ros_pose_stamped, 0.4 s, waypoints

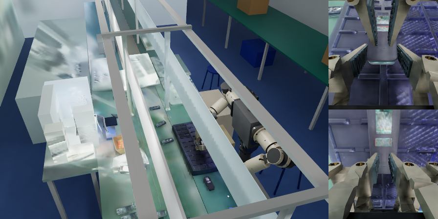R 348 -145 103, 0 2 -100, -100 -2 0, 16. L 348 -128 85, 1 -71 -70, -100 -2 0, 45. Camera 1052 1438 1777, -19 -77 -60, -97 24 0
right_pose: {position: {x: 0.3479, y: -0.1454, z: 0.1031}, orientation: {x: -0.714, y: 0.701, z: 0.007, w: 0.009}}
right_gripper: {position: 0.0158}
left_pose: {position: {x: 0.3483, y: -0.1277, z: 0.0851}, orientation: {x: 0.660, y: -0.646, z: 0.273, w: 0.270}}
left_gripper: {position: 0.0453}

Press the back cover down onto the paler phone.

right_pose: {position: {x: 0.3480, y: -0.1464, z: 0.0971}, orientation: {x: -0.712, y: 0.702, z: 0.005, w: 0.005}}
right_gripper: {position: 0.0165}
left_pose: {position: {x: 0.3483, y: -0.1293, z: 0.0883}, orientation: {x: 0.658, y: -0.645, z: 0.276, w: 0.272}}
left_gripper: {position: 0.0333}
